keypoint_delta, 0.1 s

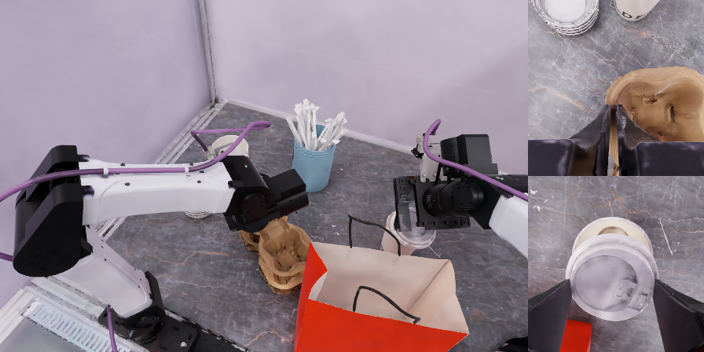R 313 579 399, -3 82 57, 100 -1 6, 77. L -53 592 434, -25 64 72, 91 -10 41, 6. Camera 733, 0 74 67, 100 0 0

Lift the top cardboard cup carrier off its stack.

R500501501504502498495503498 L500500500494500497506499502
